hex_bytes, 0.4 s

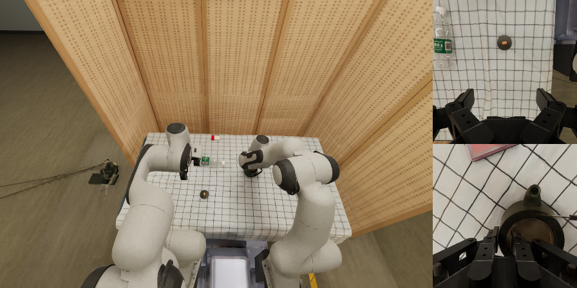R 227 1100 688, -8 99 13, 54 15 -83, 15. L -146 822 477, -1 100 4, -5 4 -100, 85. Camera 1153, 0 79 62, 100 0 0

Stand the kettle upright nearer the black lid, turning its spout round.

8067B960F800800800FEA800800800800800800005
